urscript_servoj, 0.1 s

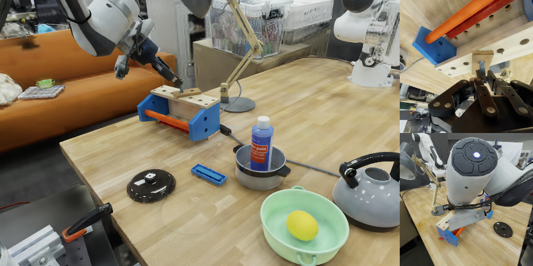R joints 36 28 11 -111 -69 137 115, 533 423 171, 63 -18 -76, 28 96 0, 18. Camera 169 -337 451, 43 75 -49, 85 -52 -5
servoj([0.6346, 0.4931, 0.1979, -1.9298, -1.2121, 2.3915, 2.0150])
rq_move(202)

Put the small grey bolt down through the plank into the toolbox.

servoj([0.6365, 0.5040, 0.1943, -1.9281, -1.2226, 2.3981, 2.0266])
rq_move(255)
